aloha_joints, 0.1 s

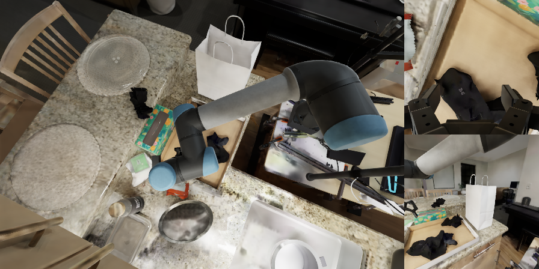R joints -140 -50 68 -98 -103 16, 491 511 39, 2 -27 -96, 42 -87 26, 70. Camera 374 564 827, 11 -24 -96, -91 -41 0
[-2.448, -0.879, 1.180, -1.703, -1.797, 0.280, 0.82]

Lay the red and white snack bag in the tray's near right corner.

[-2.319, -0.729, 0.932, -1.604, -1.827, 0.524, 0.82]
